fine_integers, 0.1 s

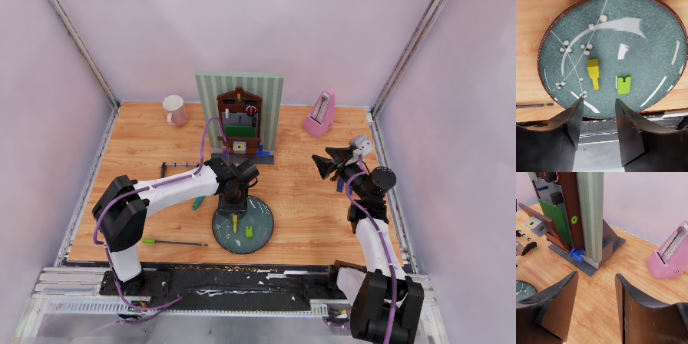R 335 -248 255, 80 60 4, 60 -80 0, 44. L 207 10 81, 13 -9 -99, -3 -100 8, 39. Camera -120 -49 917, 50 -1 -86, 1 -100 2
33478,-24790,25515,-18100,-5997,-18895,4434,20725,1045,8057,30489,-445,2017,3879

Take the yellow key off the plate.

33479,-24791,25528,-18080,-6013,-18924,4532,20711,1542,7855,31095,597,1874,3892
